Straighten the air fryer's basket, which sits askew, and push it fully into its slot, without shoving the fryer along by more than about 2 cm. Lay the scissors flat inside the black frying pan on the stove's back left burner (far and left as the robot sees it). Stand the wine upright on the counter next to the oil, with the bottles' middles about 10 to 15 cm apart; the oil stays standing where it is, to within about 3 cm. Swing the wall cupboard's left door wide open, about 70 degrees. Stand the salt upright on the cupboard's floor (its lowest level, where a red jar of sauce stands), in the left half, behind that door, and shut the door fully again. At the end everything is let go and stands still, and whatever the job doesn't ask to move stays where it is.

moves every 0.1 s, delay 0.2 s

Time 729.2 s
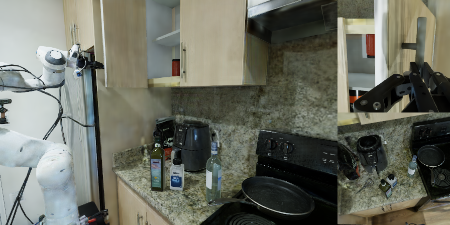C508 R404462524581518555444500583013e335510386

R506498502499501502508
R493496492
R480497483
R463499470
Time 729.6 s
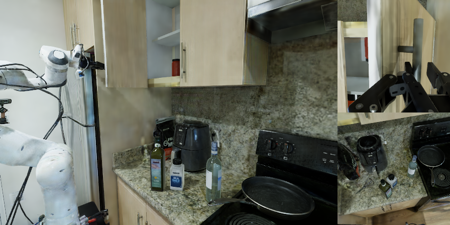C508 R406462527580521556443499582028e336509386

R451501460
R448505453497500501500
R453508449495500502500
R473515450492498507500
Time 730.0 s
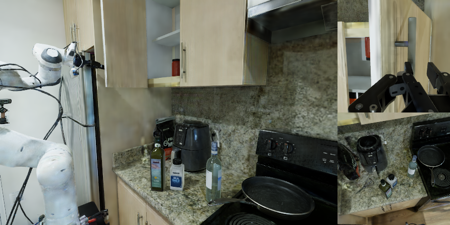C508 R395462521580522556443498582028e335511382

R492519451489497511500
R513526453485494517540
R526533455482492521540
R538542459478488524540
